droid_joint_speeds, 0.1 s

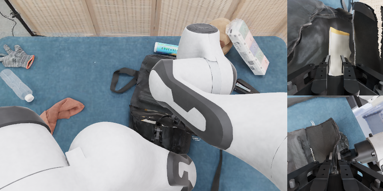R joints -4 -4 23 -139 11 113 87, 348 -91 193, -39 3 -92, -81 48 35, 7. L joints -29 18 -25 -156 128 119 58, 348 -33 63, 86 -9 -50, 50 -5 87, 22. Camera 160 13 884, 36 2 -93, 5 -100 0

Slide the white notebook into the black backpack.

[0.00, 0.00, 0.00, 0.00, 0.00, 0.00, 0.00, 1.00, -0.13, -0.38, -0.23, -0.29, -0.41, 0.06, 0.00, 0.75]
